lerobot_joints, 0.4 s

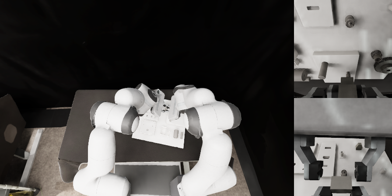R joints 11 23 -7 -131 83 135 -98, 516 -135 97, 17 68 -71, 97 -24 1, 20. L joints -13 35 -15 -111 -57 137 -9, 519 -109 108, -19 -67 -72, 96 -26 -1, 39. Camera -81 49 1200, 54 -2 -84, -3 -100 1
{"right_j1.pos": 10.8, "right_j2.pos": 23.0, "right_j3.pos": -6.7, "right_j4.pos": -131.2, "right_j5.pos": 82.5, "right_j6.pos": 135.0, "right_j7.pos": -98.2, "right_grip.pos": 25, "left_j1.pos": -13.0, "left_j2.pos": 35.1, "left_j3.pos": -14.9, "left_j4.pos": -110.7, "left_j5.pos": -56.9, "left_j6.pos": 137.0, "left_j7.pos": -9.0, "left_grip.pos": 50}

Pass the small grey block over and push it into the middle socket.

{"right_j1.pos": 10.8, "right_j2.pos": 23.0, "right_j3.pos": -6.7, "right_j4.pos": -131.2, "right_j5.pos": 82.5, "right_j6.pos": 135.0, "right_j7.pos": -98.2, "right_grip.pos": 0, "left_j1.pos": -12.8, "left_j2.pos": 35.5, "left_j3.pos": -15.5, "left_j4.pos": -110.3, "left_j5.pos": -58.6, "left_j6.pos": 137.3, "left_j7.pos": -8.2, "left_grip.pos": 51}
